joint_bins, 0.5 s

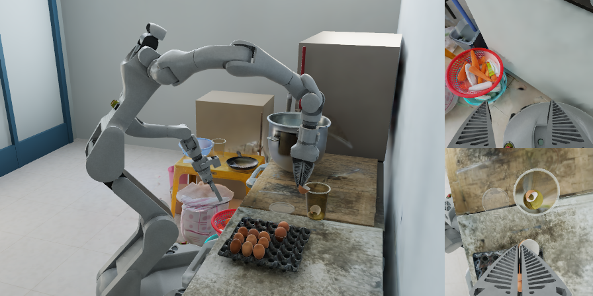R joints 73 -54 -151 -85 62 -50 48, 484 -430 192, -7 4 -100, 70 -71 -8, 3. L joints 81 0 2 -115 -3 60 2, 332 204 -129, 41 -4 -91, -1 -100 4, 119. Base. Camera -257 -1813 904, 28 90 -34, 96 -29 0

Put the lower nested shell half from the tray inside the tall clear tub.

116 146 136 144 129 132 134 5 128 128 128 128 128 128 128 253 128 128 128
